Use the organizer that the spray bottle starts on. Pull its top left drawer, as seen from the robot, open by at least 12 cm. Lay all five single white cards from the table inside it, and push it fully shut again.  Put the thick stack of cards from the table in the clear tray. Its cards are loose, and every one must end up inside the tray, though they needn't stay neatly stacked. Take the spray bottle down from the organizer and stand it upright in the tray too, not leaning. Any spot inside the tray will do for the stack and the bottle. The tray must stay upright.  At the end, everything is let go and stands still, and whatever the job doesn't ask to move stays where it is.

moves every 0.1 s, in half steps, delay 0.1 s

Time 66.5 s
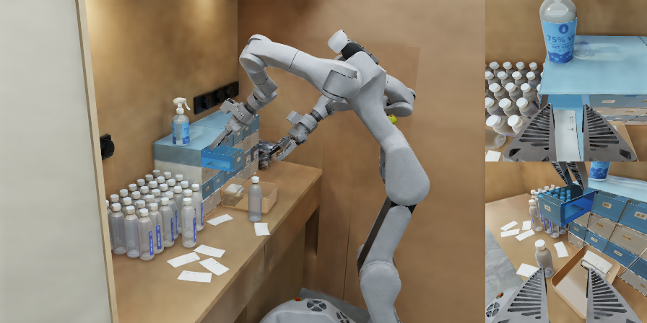C520 R535683769428565478468497595077e665625742 L468665754439573531548502588055e516546665

L495484493
L499502494
L499502496
L499502496
L499502496
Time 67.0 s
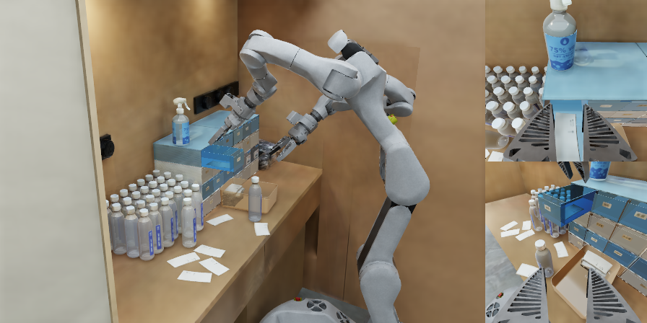C520 R535683769428565478468497595077e665625742 L468661754438572531547502588055e517543663

hold
hold
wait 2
L494496473500500500506
L488492445498500498506
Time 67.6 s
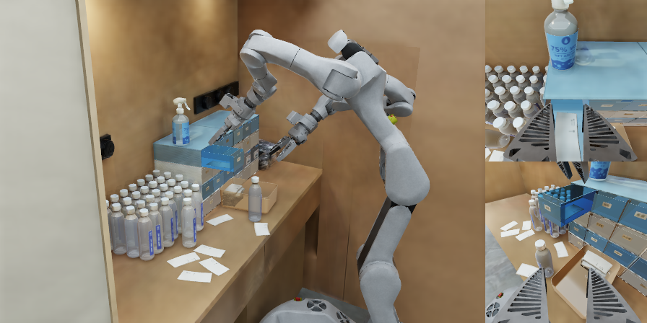C520 R535683769428565478468497595077e665625742 L468662753438573531547503588056e517542662

L482492432500500498511
L482494430500500498509
L483496428500500498505e497470450
L489494453e506474471
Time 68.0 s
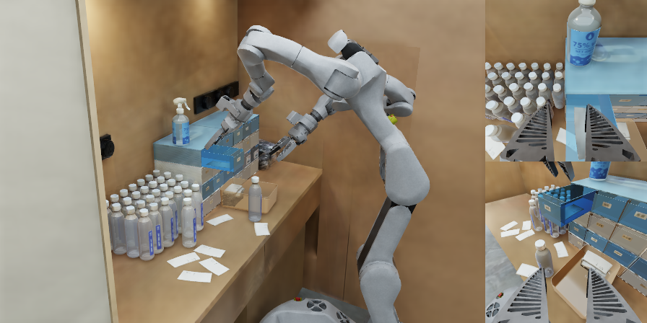C520 R535683769428565478468497595077e665625742 L465662739440574529547504588067e515538653

L491500455502500500509
L494510442502500498509
L492516432500500498506
L494508458
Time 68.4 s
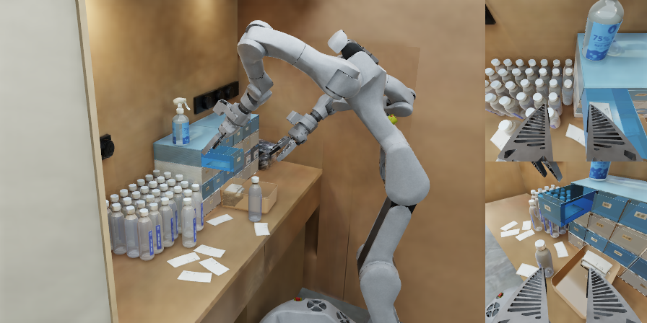C520 R535683769428565478468497595077e665625742 L463664727441575529547503588074e514535647

L498516462
L501528451502500498500
L504536441
L503522463e501498492
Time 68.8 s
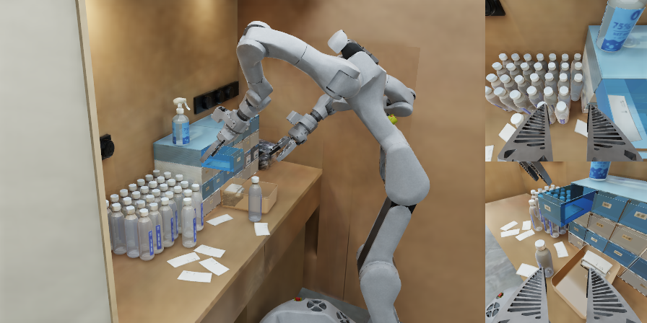C520 R535683769428565478468497595077e665625742 L462669717441576528547504588075e513535642

L508528469502500498500e498502500
L509538462
L509550454500502498500
L510538472
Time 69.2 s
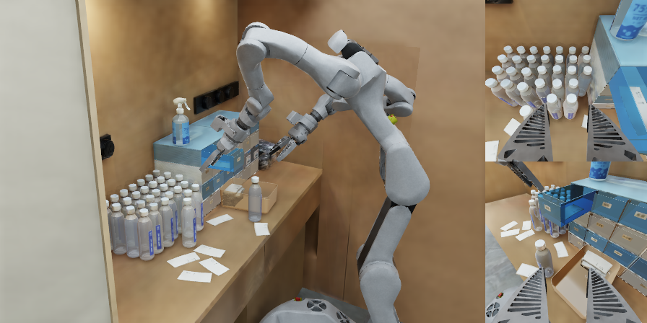C520 R535683769428565478468497595077e665625742 L463676708442576528547503588075e512537640

L513540476
L516552469500500498500
L521562461499500496500
L517542479
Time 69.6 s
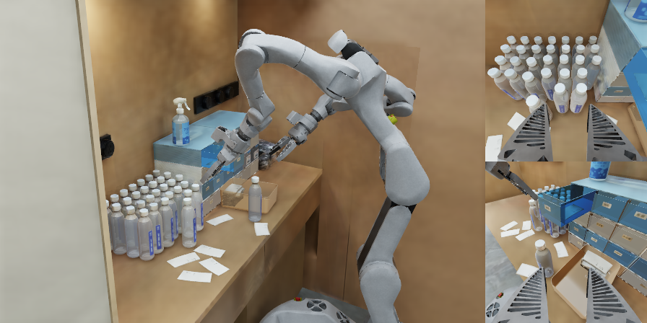C520 R535683769428565478468497595077e665625742 L464685700442577527547504588075e509543639

L517542477501502496500
L516552471
L517562461499500496500
L513542478e485542478
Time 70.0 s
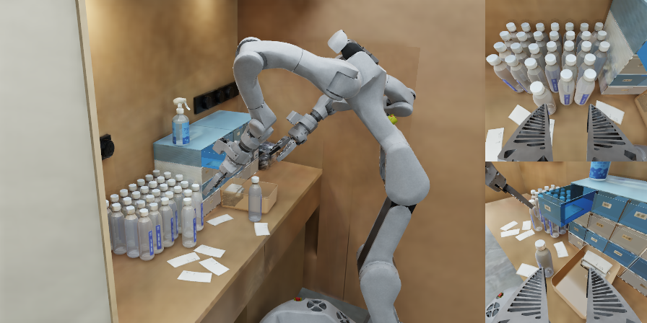C520 R535683769428565478468497595077e665625742 L466694694444578527548503588075e506549638

L513542478e484546472
L513556462
L513566454499498496500
L511542476
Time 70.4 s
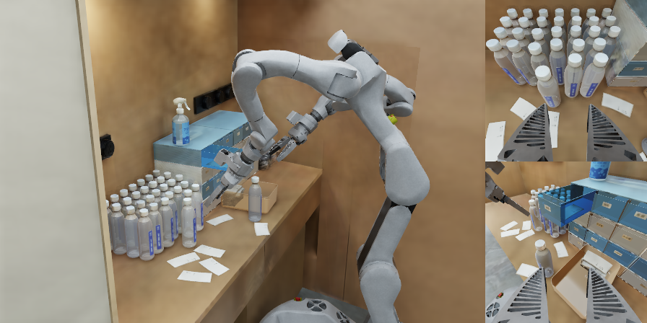C520 R535683769428565478468497595077e665625742 L469706686445579527548503588075e503559634

L511540478e491542469
L512550470500502498500e490554459
L517568447
L513546466
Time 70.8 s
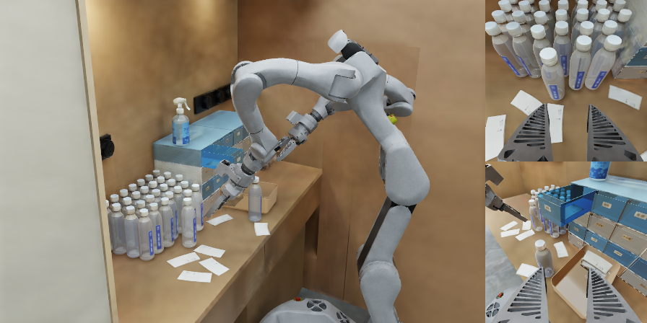C520 R535683769428565478468497595077e665625742 L470713681446580527549503587075e502567630

L512544474
L512552470502500498500e500554456
L515562463e504560443
L513548464
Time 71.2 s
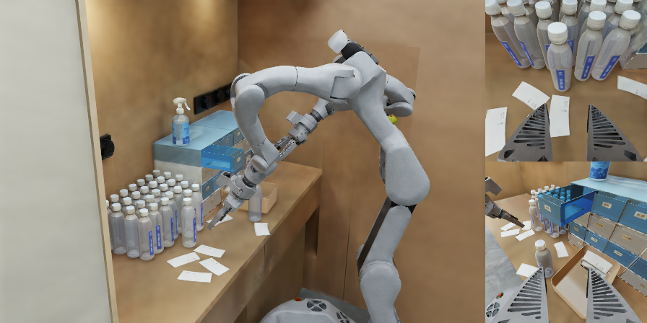C520 R535683769428565478468497595077e665625742 L472722675447580528549503587075e501575626

L507544479
L499540492500500498500
L498536500e508536471
L500532500e509534464
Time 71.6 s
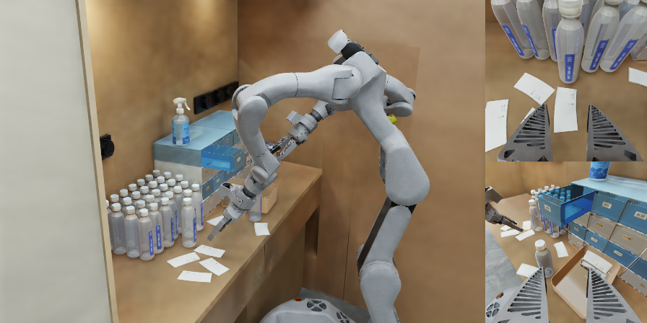C520 R535683769428565478468497595077e665625742 L471730672447580527549503587075e502583621

L504532483
L503524490
L502516500
L503514504e505516481
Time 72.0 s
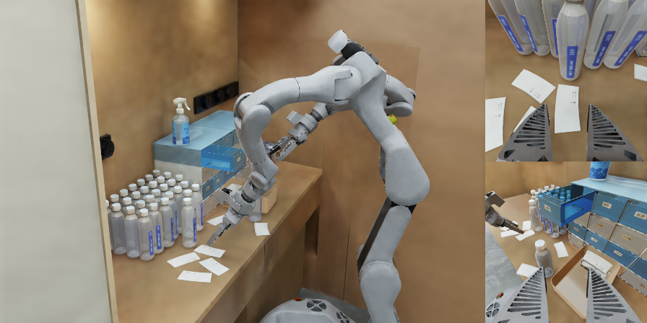C520 R535683769428565478468497595077e665625742 L471735670447581526548503588075e503588617

L503512504e507516477
L503516492
L503514493
L502510500
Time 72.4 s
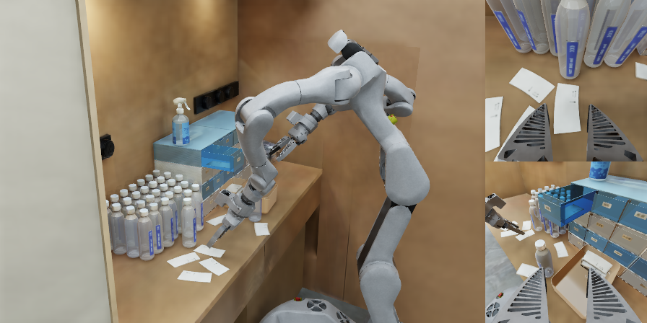C520 R535683769428565478468497595077e665625742 L471737670448581527548503587075e504590615

L502506502
L503502506e503504490
L503502506e503504490
L502504498
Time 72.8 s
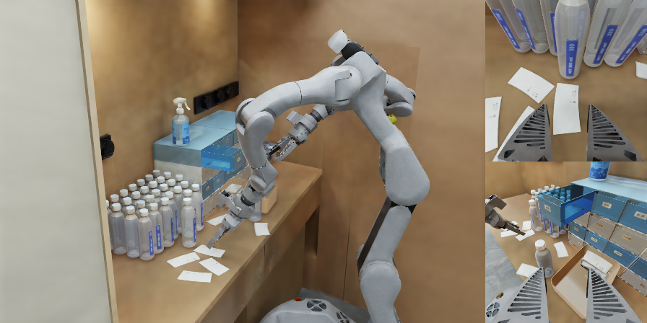C520 R535683769428565478468497595077e665625742 L471738670448581527549502587075e504591615

hold
hold
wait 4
L491514505500500498495
L481528509500500498495
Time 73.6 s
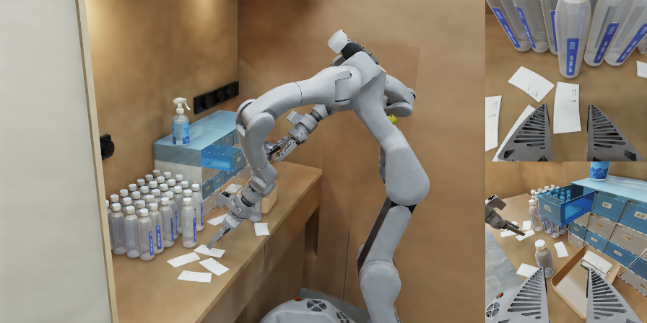C520 R535683769428565478468497595077e665625742 L470739670448581527548502587074e504592615

L480536513500502498491
L482540513500502500494
L497530508
L514520500
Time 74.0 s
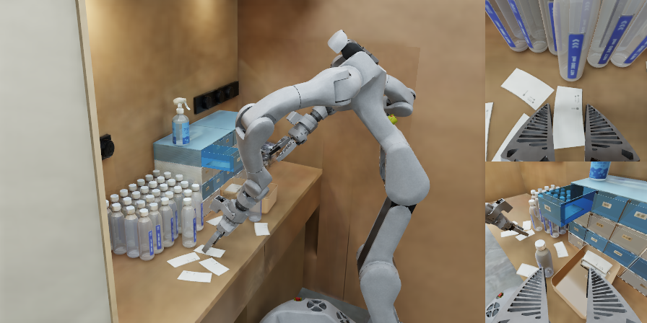C520 R535683769428565478468497595077e665625742 L466745672448581527549503587064e504596617

L516510498
L512508496
L508504497500500500495
L508504497500500498495e503504490
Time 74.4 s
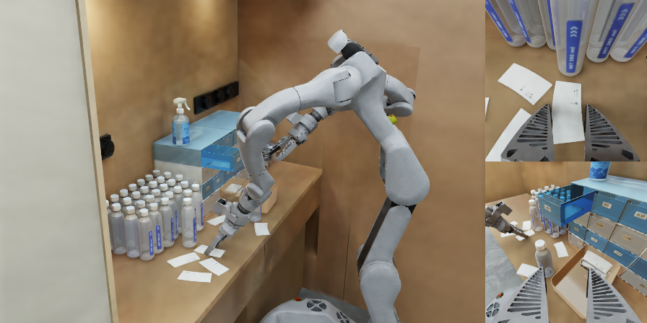C520 R535683769428565478468497595077e665625742 L468747672448581527549502587062e505599618

L508504497e503504490
L507504495
L509504495500500500494
L509504495500500500494
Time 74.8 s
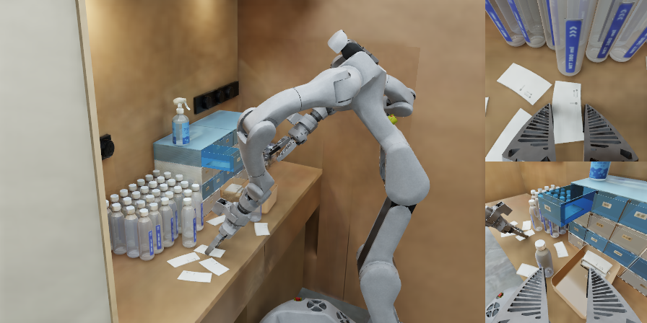C520 R535683769428565478468497595077e665625742 L468747672448581527549502587058e505599617

L509504495500498498491
L509504495500498498495
L509504495
L508504497
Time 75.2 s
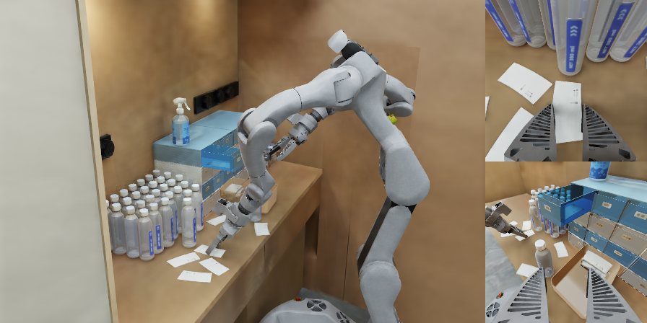C520 R535683769428565478468497595077e665625742 L468747672448581527549502587052e505599616

L508494497
L508486497498500498506
L502464498
L496446501
L492460503
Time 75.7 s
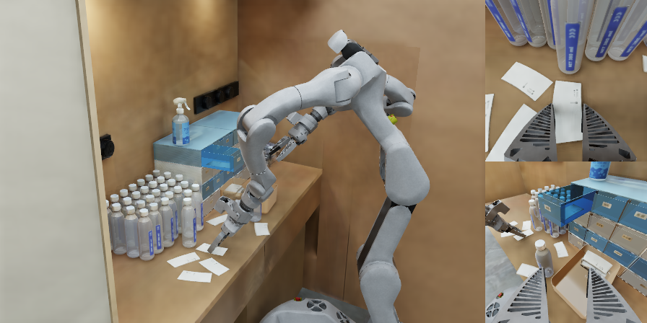C520 R535683769428565478468497595077e665625742 L470743671449582526549503587052e505596615

L490480503
L496494503e503498490
L498496502e503500490
hold
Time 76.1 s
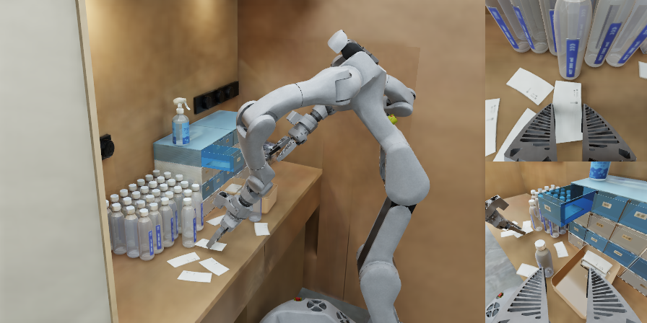C520 R535683769428565478468497595077e665625742 L469739671448581526549503587052e505593613

hold
hold
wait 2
L501474508
L506448511500502498500
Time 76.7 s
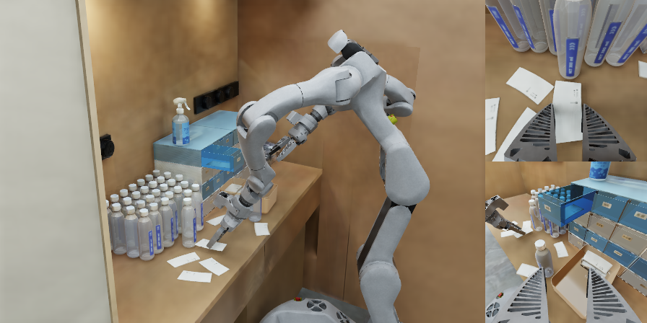C520 R535683769428565478468497595077e665625742 L470739671448581526549503587052e505591612

L512418525497504494500
L515402532495504493500
L516392542497506494500e501412482
L518392542497506494500e507414481
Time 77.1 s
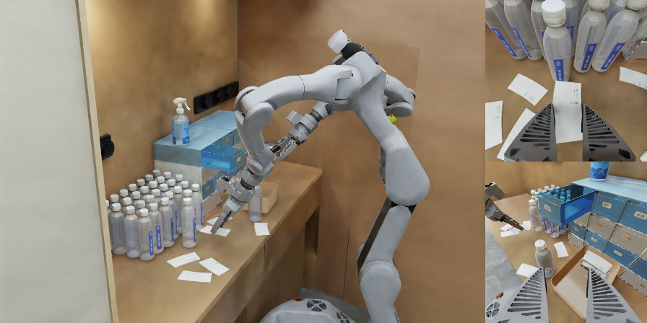C520 R535683769428565478468497595077e665625742 L474724677453584526551502586052e504579611

L520394538495506493500
L520392540495508493500
L518392542495508493500
L518392542495506493500
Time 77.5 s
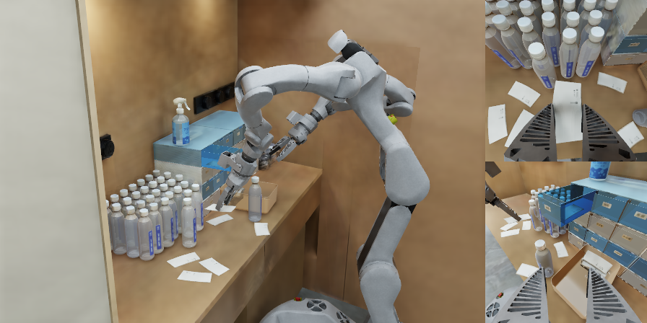C520 R535683769428565478468497595077e665625742 L479703685460588526555501584052e506562609

L520394540495506495500
L522394539495508495500
L520396542495508493500
L516396542495508493500
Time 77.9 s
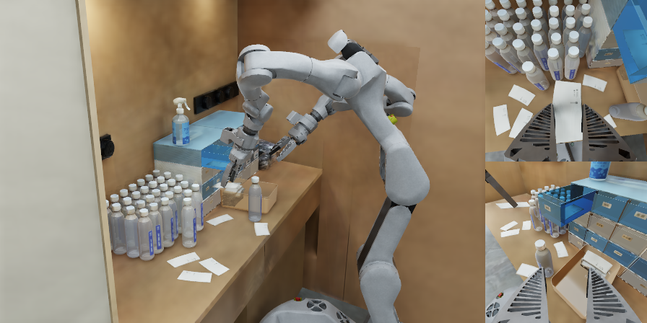C520 R535683769428565478468497595077e665625742 L485683694466591525558499582052e510546611

L506404552495508495500
L495410563493508495500e529428560
L485434565493506495500e519446574
L476452568495506495500
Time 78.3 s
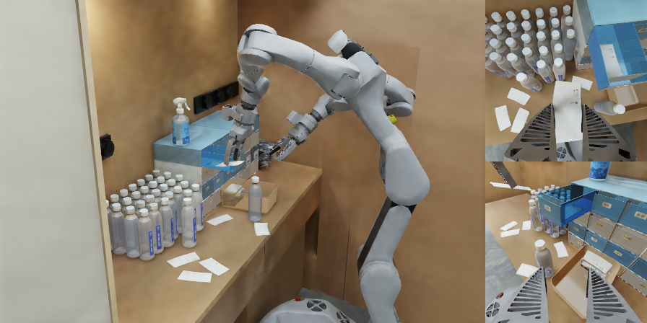C520 R535683769428565478468497595077e665625742 L487665705473593523561499579052e514533619

L477466564497506494500
L475478564497506494500
L473488567497504492500
L472494569497504492500
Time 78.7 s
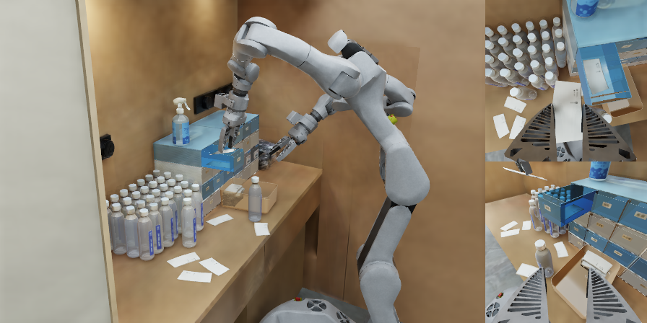C520 R535683769428565478468497595077e665625742 L481658718477595522564498577052e515530631

L484498543
L486500542497504496500
L480496557497504494500
L476496570497504492500
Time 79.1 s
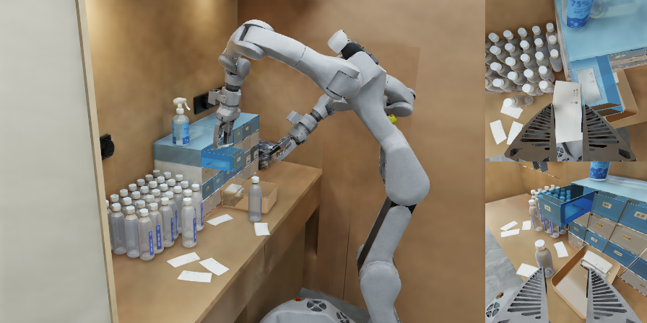C520 R535683769428565478468497595077e665625742 L476656728480596520565498576052e515533643

L488500542
L503506546
L507506562
L511506575
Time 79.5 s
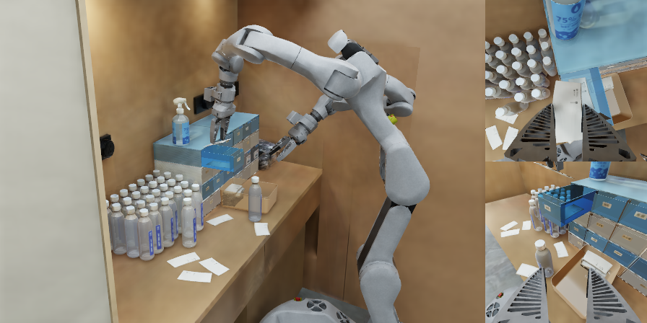C520 R535683769428565478468497595077e665625742 L473656738482596520566497575052e515539655

L513532559
L514560542
L510552525
L508554513e483548507
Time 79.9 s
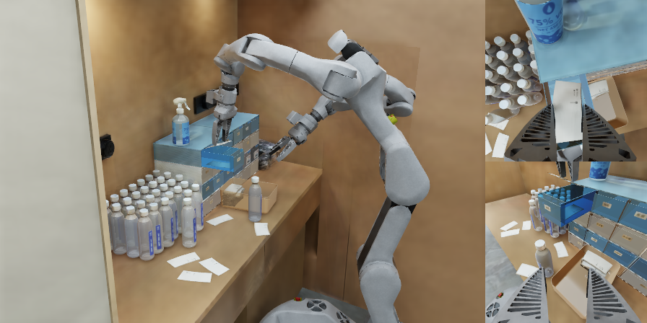C520 R535683769428565478468497595077e665625742 L475662749483597519566497575052e516546665

L503566504e475554498
L504566497
L506548499
L502538502
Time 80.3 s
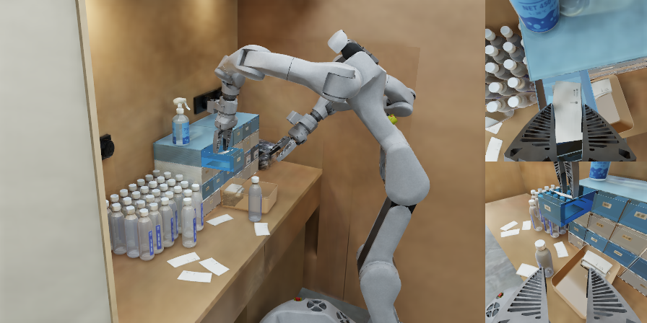C520 R535683769428565478468497595077e665625742 L475673750483597519567497575052e514554666

L500524502500500498514
L502510502500500498506
Le495508495
Le493506493
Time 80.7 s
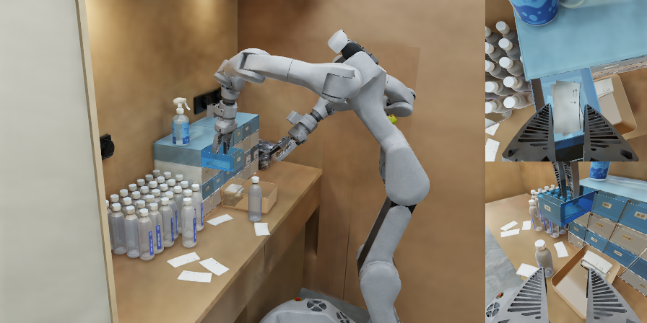C520 R535683769428565478468497595077e665625742 L475676750483597519566497575059e514556667

L501504496
L499502496
hold
L500472500
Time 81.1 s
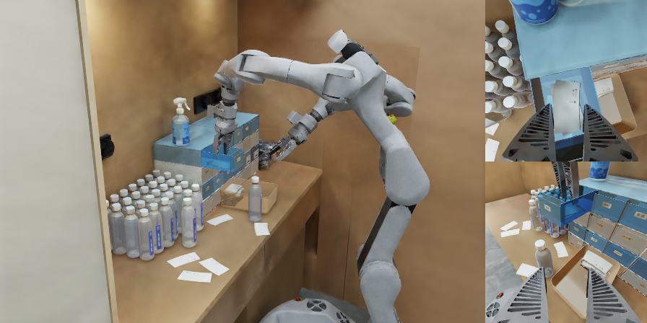C520 R535683769428565478468497595077e665625742 L476677750483597519567497575058e513556666

L500444502
L496426501
L496424499
L492452497
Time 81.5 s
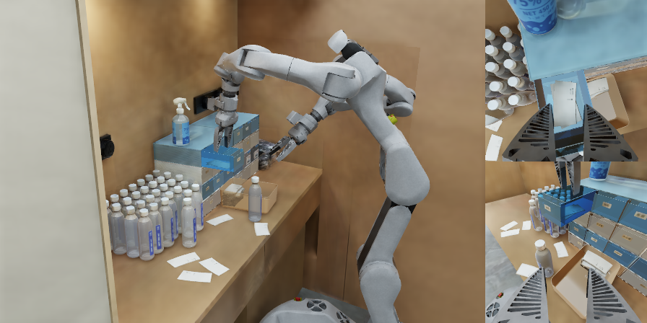C520 R535683769428565478468497595077e665625742 L477667750484597519567496574058e514553665

L492480499
L496496499
hold
hold
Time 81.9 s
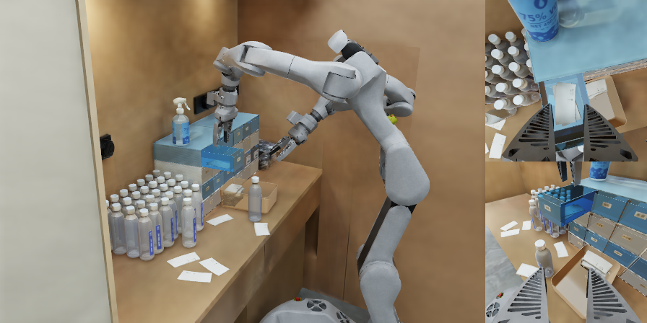C520 R535683769428565478468497595077e665625742 L476663750484597519567496575058e514550664

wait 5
L496498474
L493496451500498502500
L484496432503496504512
L483498426503496504512
L483500424500496502508e490468433
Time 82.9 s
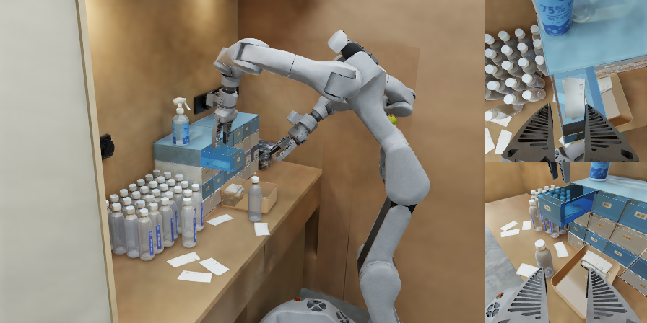C520 R535683769428565478468497595077e665625742 L475662740482596519566497575064e511546654

L485506427500494502509e495472440
L488508431503494504508
L488512429503494504505
L490520429503492504500
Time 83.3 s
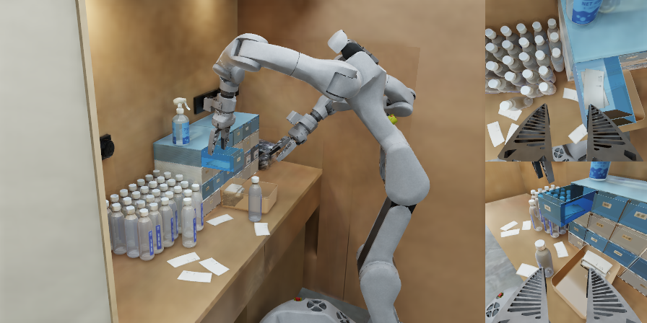C520 R535683769428565478468497595077e665625742 L473664725480596519563498577074e509542641

L492526432503492504500
L494528434503492504500e502492447
L495532436503490504500e503492453
L491532441503490506500
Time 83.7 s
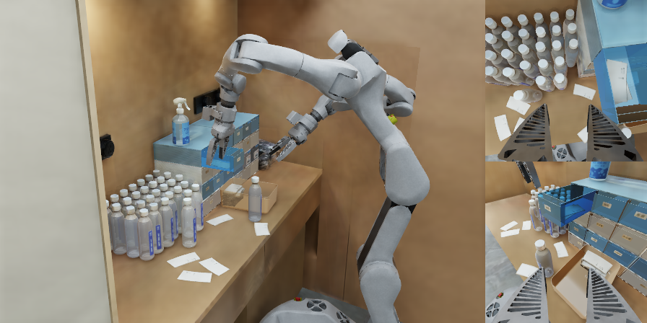C520 R535683769428565478468497595077e665625742 L471671709476595518558499581075e509542628

L494536442503492506500
L498540442503492504500
L502544443502492502500
L502546443502492502500
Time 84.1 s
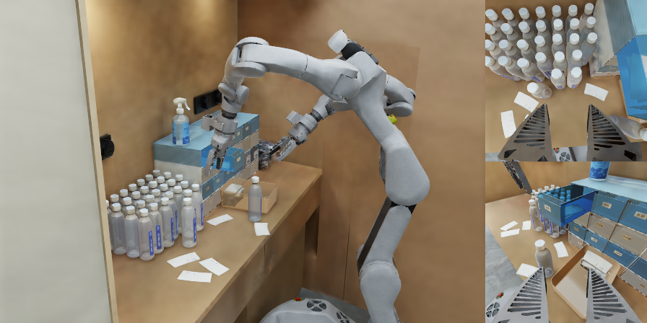C520 R535683769428565478468497595077e665625742 L469677698472594517554501584075e509543620

L502546443505492503500e503512465
L502546443505490503500e503512467
L496536448503492506500
L496538448503492504500
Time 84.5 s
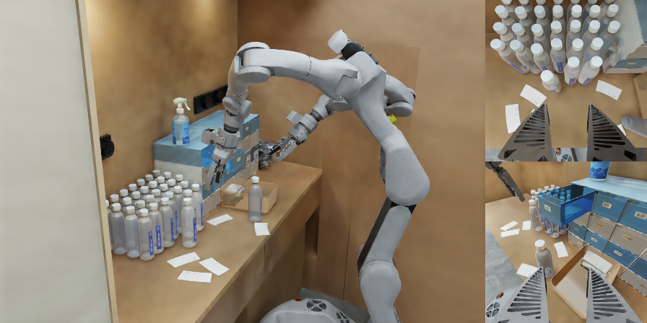C520 R535683769428565478468497595077e665625742 L469687685468593516548501588075e509547612

L502544445503492504500
L502546443503490504500
L504548445502490502500
L502546443503492504500
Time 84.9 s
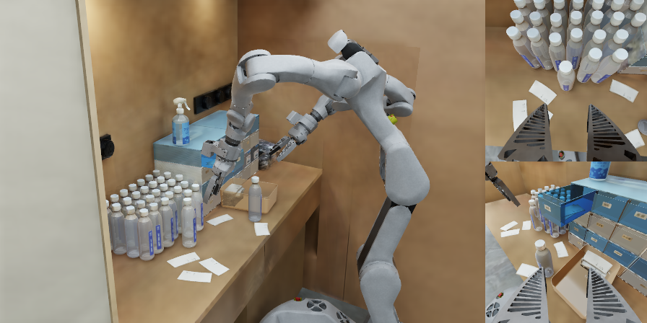C520 R535683769428565478468497595077e665625742 L468694674464592515543502590075e510551605

L502546445505492503500
L504546445504492501500
L502546445503492504500
L502546443503490504500
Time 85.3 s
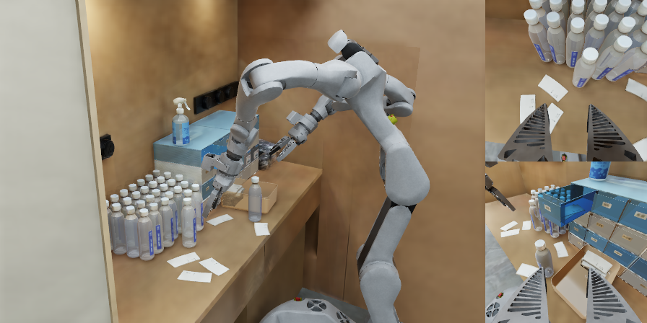C520 R535683769428565478468497595077e665625742 L467703662461591514538502592075e511558598

L504546445503490504500
L502546443503492504500
L500548441503492504500
L500548441503490504500
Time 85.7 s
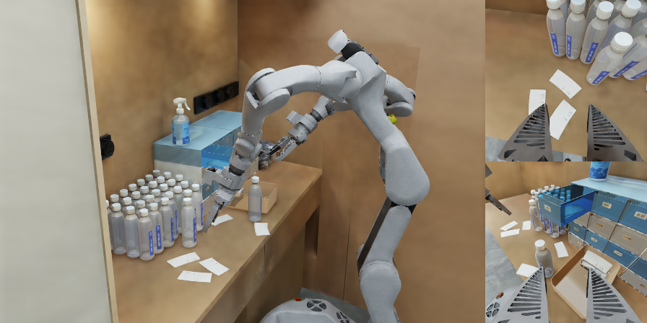C520 R535683769428565478468497595077e665625742 L467712650457590513533502594075e513564592

L500546441503490504500
L499546439502492502500e526544460
L499548439503492504500e528548459
L507556436502490502500
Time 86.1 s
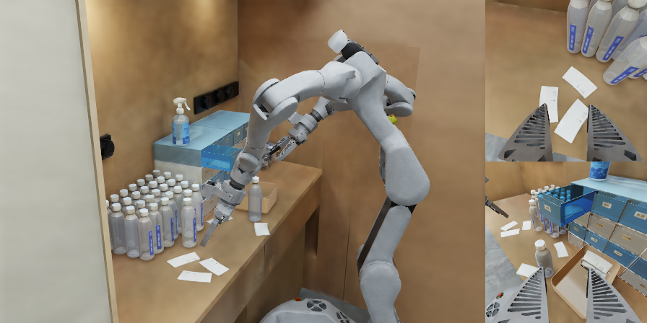C520 R535683769428565478468497595077e665625742 L465720639454588511527502596075e517571586

L508552444502490502500
L503532463
L501532480e509530491
L494534489e502532498
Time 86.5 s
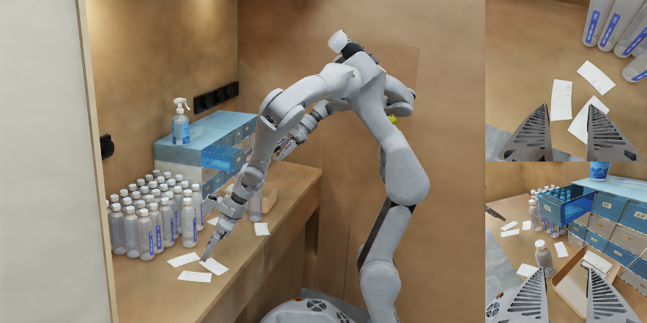C520 R535683769428565478468497595077e665625742 L464727630451587510522501598075e519578583

L506542485500498498500
L507536491
L502526498
L502522498
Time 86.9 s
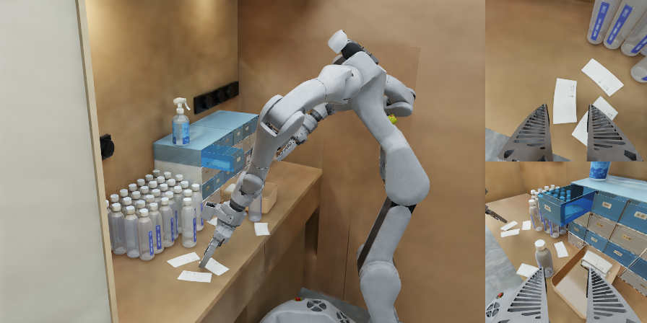C520 R535683769428565478468497595077e665625742 L464733627451587509521502598075e519582583

L500516500
L500514500
L500514500
L500514500
